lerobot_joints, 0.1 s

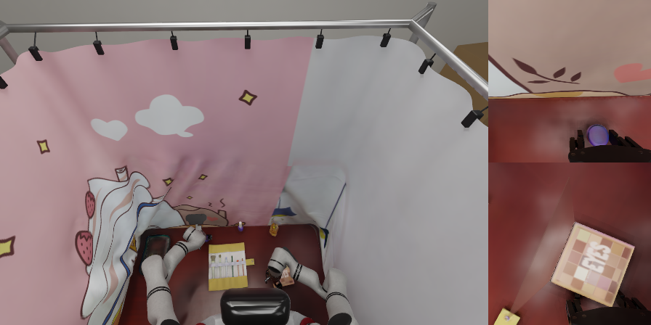R joints 42 112 -131 -82 37 89 118, 268 -122 16, 4 -6 -100, -83 -56 0, 59. L joints -52 -96 132 48 126 49 -215, 495 230 37, 37 0 -93, -1 -100 -1, 45. Camera -56 33 1316, 64 -2 -77, -3 -100 0
{"right_j1.pos": 42.0, "right_j2.pos": 112.3, "right_j3.pos": -131.0, "right_j4.pos": -81.8, "right_j5.pos": 37.4, "right_j6.pos": 89.1, "right_j7.pos": 118.2, "right_grip.pos": 95, "left_j1.pos": -51.8, "left_j2.pos": -96.1, "left_j3.pos": 132.5, "left_j4.pos": 47.6, "left_j5.pos": 125.7, "left_j6.pos": 49.2, "left_j7.pos": -214.5, "left_grip.pos": 71}

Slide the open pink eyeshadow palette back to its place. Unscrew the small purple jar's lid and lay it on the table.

{"right_j1.pos": 41.7, "right_j2.pos": 108.5, "right_j3.pos": -129.2, "right_j4.pos": -79.7, "right_j5.pos": 39.8, "right_j6.pos": 86.8, "right_j7.pos": 112.8, "right_grip.pos": 95, "left_j1.pos": -52.4, "left_j2.pos": -98.3, "left_j3.pos": 132.5, "left_j4.pos": 43.8, "left_j5.pos": 125.5, "left_j6.pos": 46.9, "left_j7.pos": -213.2, "left_grip.pos": 38}
